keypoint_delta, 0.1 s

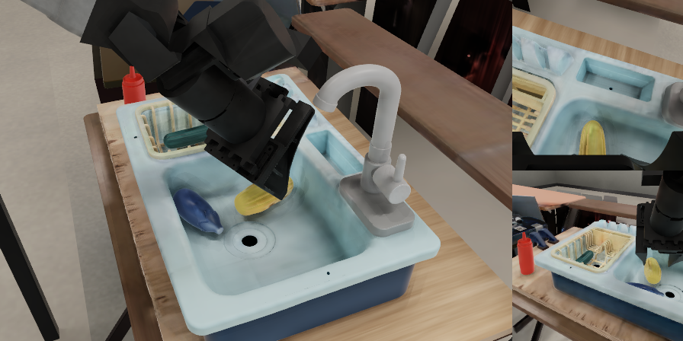R 7 389 457, 53 76 37, 64 -7 -76, 49. Camera 460, 0 63 78, 100 1 0

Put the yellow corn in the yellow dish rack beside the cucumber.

R503522507498502501502501492
